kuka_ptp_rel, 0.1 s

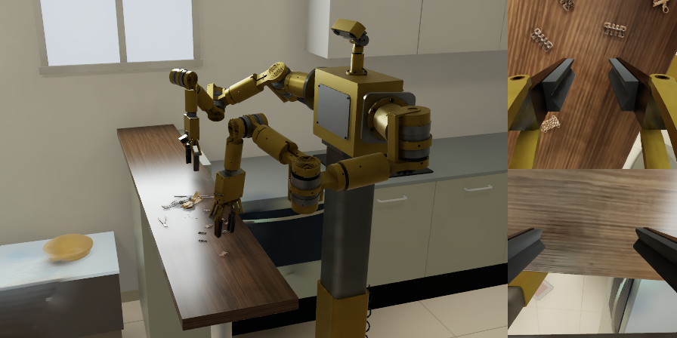R joints -47 41 85 -101 58 134 27, 433 -454 44, 2 1 -100, 5 -100 -1, 91. L joints 6 76 -13 -74 -82 87 -2, 477 130 34, 5 -23 -97, -95 -31 3, 38. Camera 946 1674 835, -33 -88 -34, -94 35 0

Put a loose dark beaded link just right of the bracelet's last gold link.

L: PTP_REL {A1 -1.66, A2 1.88, A3 3.69, A4 2.31, A5 -3.06, A6 -2.74, A7 3.92}
L: GRIP(38.5)
